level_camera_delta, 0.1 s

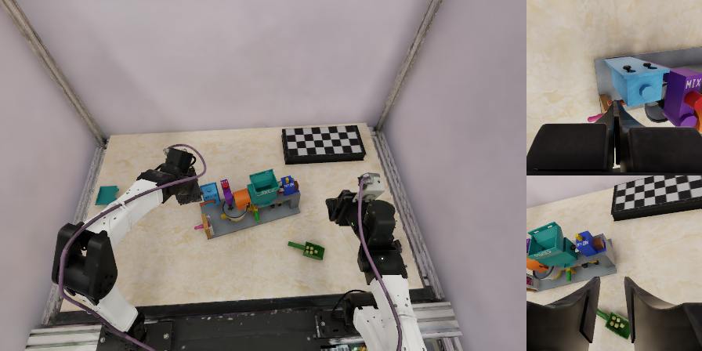R 202 755 428, -25 30 92, 94 30 16, 34. L -211 853 500, 12 85 51, 94 -26 23, 0. Camera 983, 0 83 56, 100 0 0

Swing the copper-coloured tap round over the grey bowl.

R500500500500500500501 L500519504498500501500
